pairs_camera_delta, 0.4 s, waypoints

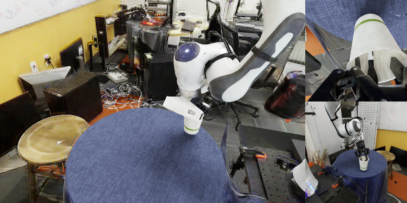R 172 42 820, 23 52 82, -81 -37 46, 53. Camera 631, 4 -81 -58

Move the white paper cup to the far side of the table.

position x=-42 y=+3 z=-6 rotation rx=+0.5 ry=+0.2 rz=+0.9 grip=-1
